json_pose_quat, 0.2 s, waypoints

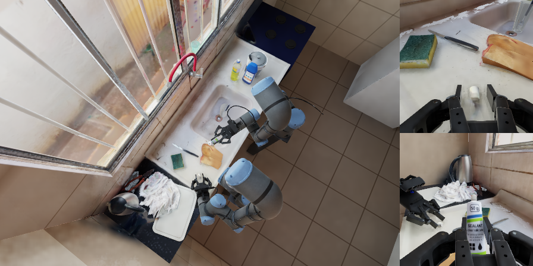R 352 111 265, 41 88 -23, 91 -42 1, 26. L 317 333 121, 58 -61 -54, -72 -69 0, 41. Camera 268 392 1474, 15 -22 -96, -84 -55 0
{"right": {"position": [0.352, 0.111, 0.265], "rotation": [0.333, -0.659, -0.424, -0.525], "gripper": 0.026}, "left": {"position": [0.317, 0.333, 0.121], "rotation": [0.188, 0.809, -0.344, 0.439], "gripper": 0.041}}

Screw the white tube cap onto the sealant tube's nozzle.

{"right": {"gripper": 0.000}, "left": {"position": [0.316, 0.333, 0.121], "rotation": [0.189, 0.809, -0.343, 0.439], "gripper": 0.040}}
